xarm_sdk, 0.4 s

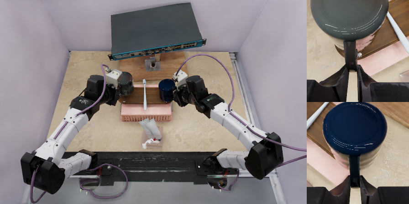R 302 -108 175, 60 47 -64, 62 -78 1, 12. L 300 182 197, 70 -36 -62, -44 -90 2, 14. Camera -160 17 970, 48 -1 -88, 0 -100 1
right.set_servo_cartesian([302.3, -107.7, 174.7, 179.5, -50.2, 38.8])
right.set_gripper_position(119)
left.set_servo_cartesian([300.3, 181.6, 196.9, 178.4, -51.5, -25.2])
left.set_gripper_position(132)

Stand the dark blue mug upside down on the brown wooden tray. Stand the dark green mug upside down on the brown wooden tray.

right.set_servo_cartesian([308.4, -88.3, 182.5, 180.2, -53.5, 40.8])
right.set_gripper_position(0)
left.set_servo_cartesian([299.5, 171.4, 185.5, 179.4, -53.9, -27.1])
left.set_gripper_position(0)
